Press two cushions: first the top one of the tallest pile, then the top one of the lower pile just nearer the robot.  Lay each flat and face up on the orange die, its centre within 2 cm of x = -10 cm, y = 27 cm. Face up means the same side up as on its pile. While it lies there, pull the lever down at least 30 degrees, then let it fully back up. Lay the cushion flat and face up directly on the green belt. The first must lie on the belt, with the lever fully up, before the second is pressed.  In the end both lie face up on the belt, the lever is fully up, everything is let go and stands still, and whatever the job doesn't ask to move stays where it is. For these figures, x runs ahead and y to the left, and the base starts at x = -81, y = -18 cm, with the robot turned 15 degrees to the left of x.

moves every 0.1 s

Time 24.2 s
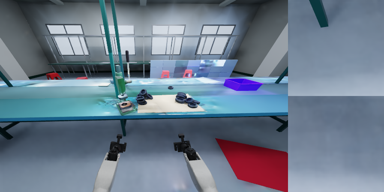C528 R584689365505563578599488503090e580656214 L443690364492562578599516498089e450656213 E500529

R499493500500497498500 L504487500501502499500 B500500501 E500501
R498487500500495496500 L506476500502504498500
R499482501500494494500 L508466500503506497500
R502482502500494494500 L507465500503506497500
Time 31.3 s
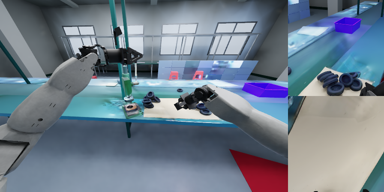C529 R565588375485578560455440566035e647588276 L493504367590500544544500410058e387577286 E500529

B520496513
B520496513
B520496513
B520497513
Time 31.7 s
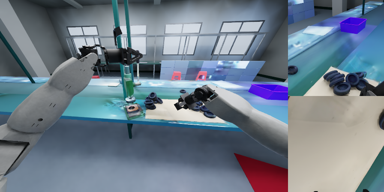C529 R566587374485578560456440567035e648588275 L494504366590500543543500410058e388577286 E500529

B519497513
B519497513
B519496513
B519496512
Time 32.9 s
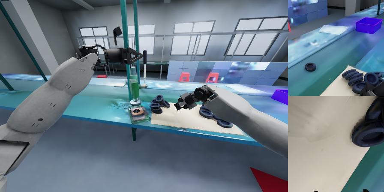C529 R565590374485578560455440566035e647591275 L493507366590500543543500410058e387580285 E500529

B520497513
B520497513
B520498513
B520498513
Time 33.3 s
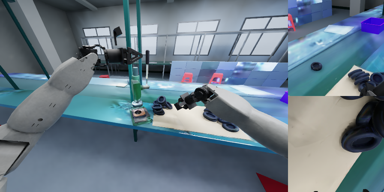C529 R567588376485578560456440567035e648588276 L494505368590500543543500410058e388577288 E500529

B520498513
B520498512
B520498512
B520498513
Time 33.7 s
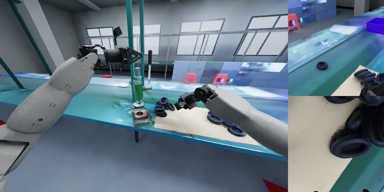C529 R565589375485578560456440567035e646590275 L493506366590500543543500410058e386579286 E500529

B520498513
B520498513
B520498513
B520498513
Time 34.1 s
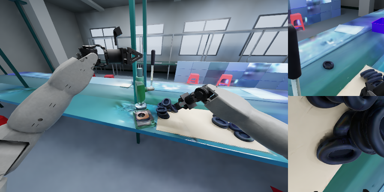C529 R567590374484578560455440566035e649591275 L495507365590500544544500410058e389580284 E500529

B520498512
B519498512
B519498512
B519498513
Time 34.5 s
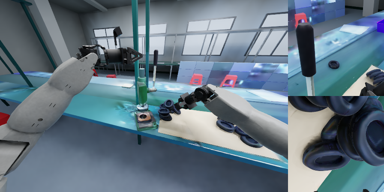C529 R568587373485578560456440567035e649587274 L496504365590500543543500410058e389577286 E500529

B520498513
B520498513
B515498509
B510499505
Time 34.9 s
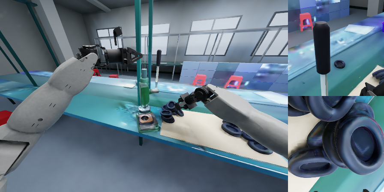C529 R567585379485578560455440567035e648585280 L495502371590500543543500410058e388575291 E500529

B506500502
hold
hold
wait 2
R497508506499500500500
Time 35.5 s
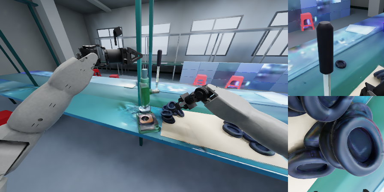C529 R567585379485578560456440567035e648586280 L495502371590500543543500410058e388575291 E500529

R494515512498500500500
R490521517497500500500
R487524517497499500500 Le491488495
R488524518 Le489485493
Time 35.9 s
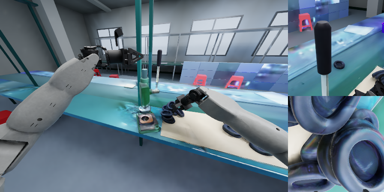C529 R564593385485580558456442569035e644589283 L496503371591500542542499409058e387573290 E500529

R491524518 L496498500
R493523515 L496494500
R494522512
R495517509 L503504501e493490496
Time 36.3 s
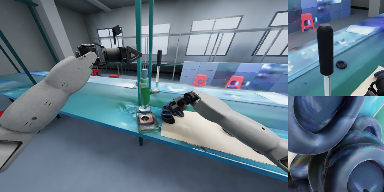C529 R562601391485580557456442569035e640592285 L495501371590500543543500410058e385571289 E500529

R496513508 L502503501e492489495
R498508504499500500474 L497498500
R499504501499500500474 L496493499
R499502500499500500486
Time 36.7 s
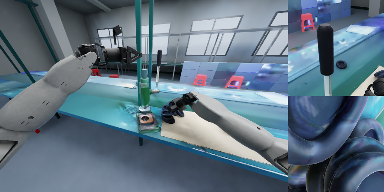C529 R562603393485581557456443569017e639593286 L494501370590499543543501410058e384569288 E500529

R499501500500500500493 L502503501
R499501500500500500493 L501504501
R499501500500500500493
R495493495499500500490
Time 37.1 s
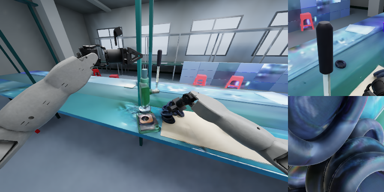C529 R561603393485581557456443569017e639593286 L495502371590500543543500410058e384569288 E500529

R491485490499499501490
R483485482498499503490
R478489476497500505490
R475493473496500505490 L511502506e504495506
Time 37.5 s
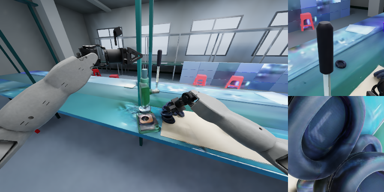C529 R555600385482582554458444572017e638593286 L495502371590500543543500410058e384568289 E500529

R474496472496499505490 L522503512e512495514
R475498472496499506490 L530502515
R475499471495499506490 L535500514
R476499471495499505490 L536502515
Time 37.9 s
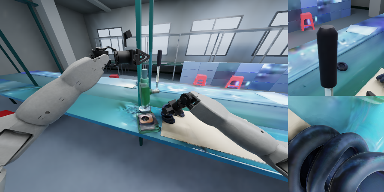C529 R545599374475584548462446575017e637595286 L505504377590500543543500410058e391568295 E500529

R475498471496499505490 L535504517
R475497471496499505490 L535502517
R477498473496500505490e499499501 L533500515
R485498483497500503490e502495502 L523498508
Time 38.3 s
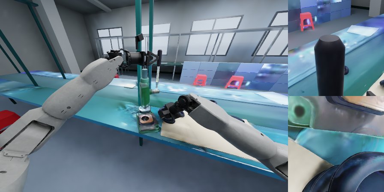C529 R536599363469585542465449578017e636597286 L518505383590500543543500410058e400568303 E500529

R488498486498500502490 L516498504
R490495488499500503490 L511499505
R489495488499500503490 L509499507
R491497489 L510500504
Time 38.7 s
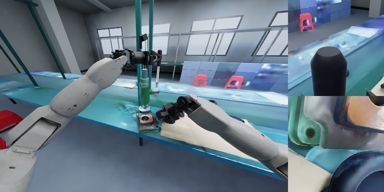C529 R532598359466585541467449579017e635596287 L522505385590500543543500410058e404567305 E500529

R493499492499500501490e502495501 L508500502
R494499493499499502490e503494501 L504500501501500501463
R496499495 L501500501500499501463
R498495497 L500499500500499500477
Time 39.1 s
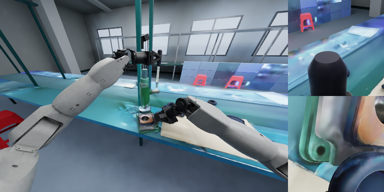C529 R529599355464585538466450580017e635596287 L523505386590500543543500410026e405567306 E500529

R498496496500501501490
R496496495 Le497495499
R496497495499500501490 Le497494499
R498498497 L500499500500500500506
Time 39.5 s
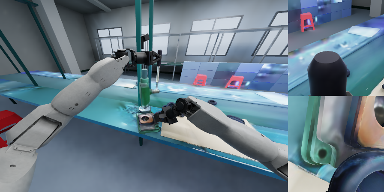C529 R528599354463585538468450580017e635596287 L523505386590500543543500410026e404566306 E500529

R499498500
R500498500
R500498500
R500498500
R500497501
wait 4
R490505500501501500490
R479510499501502500490
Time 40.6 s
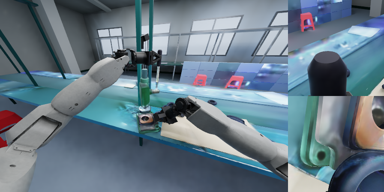C529 R526599354464585539469450581017e634596288 L523505386590500543543500410026e404566306 E500529

R469513500500502500490
R465514501500502500490
R466509508
R466506511
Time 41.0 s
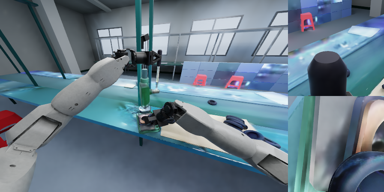C529 R514604355465585539471451582017e625599293 L523505386590500543543500410026e404566306 E500529

R471506513
R476506512
R486509509
R493510508
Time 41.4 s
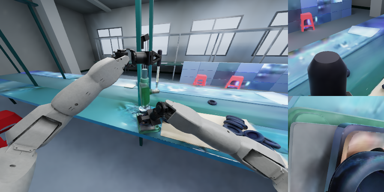C529 R506606359464585539471450582017e617601297 L523505386590500543543500410026e404566306 E500529

R498507505500500500518e492510498
R499504503500500500518e494509497
R500500497499500500514
R503494495
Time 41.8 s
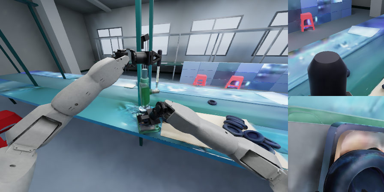C529 R506607360465585540471450581033e616603297 L523505386590500543543500410026e404566306 E500529

R507487494
R508481493
R513474491502500500500
R516470488502500501500
